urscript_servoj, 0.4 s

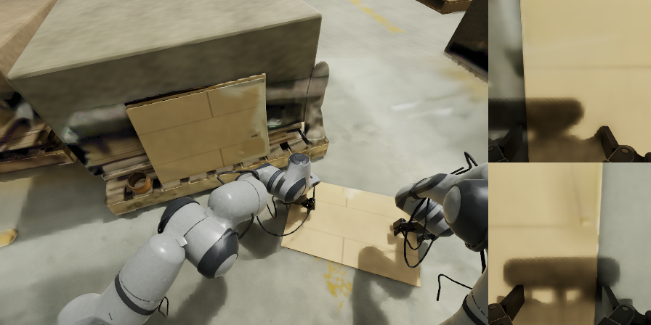R joints -3 23 -18 -139 33 157 -35, 433 -567 3, 2 7 -100, -27 -96 -8, 88. L joints -44 59 2 -70 -8 130 -23, 552 -136 3, -2 -8 -100, -27 -96 9, 88. Camera -15 7 1012, 64 9 -76, 5 -100 -7
servoj([-0.0478, 0.4038, -0.3143, -2.4280, 0.5718, 2.7393, -0.6176]) # right
rq_move(0) # right
servoj([-0.7718, 1.0218, 0.0436, -1.2229, -0.1343, 2.2690, -0.4057]) # left
rq_move(0) # left

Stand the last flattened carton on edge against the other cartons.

servoj([-0.0681, 0.3809, -0.2784, -2.4352, 0.6143, 2.7163, -0.6454]) # right
servoj([-0.7634, 1.0287, 0.0183, -1.2033, -0.1530, 2.2703, -0.3988]) # left
rq_move(1) # left
